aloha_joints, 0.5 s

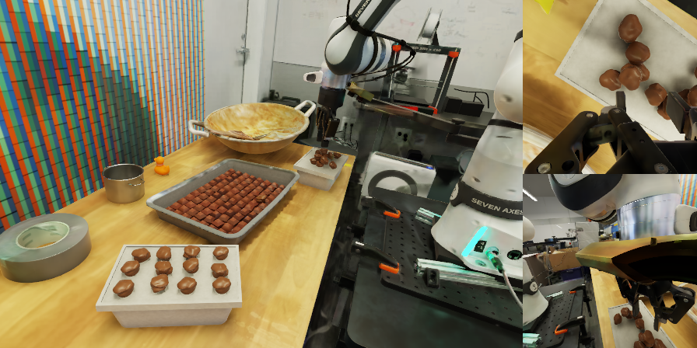R joints -21 3 -6 -148 0 152 -61, 397 -214 122, 0 -3 -100, -55 84 -2, 40. Camera 213 680 414, 35 -83 -43, -90 -43 9
[-0.374, 0.049, -0.111, -2.577, -0.005, 2.650, -1.057, 0.48]

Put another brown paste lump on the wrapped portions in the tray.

[-0.404, 0.075, -0.123, -2.549, 0.049, 2.626, -1.176, 0.47]
